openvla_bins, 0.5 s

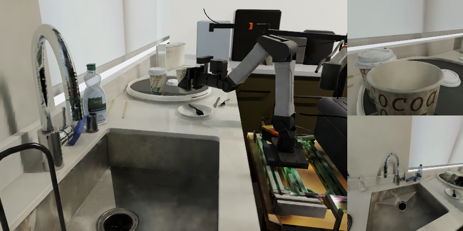R 53 -148 1277, -75 -24 61, 66 -25 71, 70. Camera 403, 1 -93 -36

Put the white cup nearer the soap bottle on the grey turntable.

122 133 138 127 129 127 232
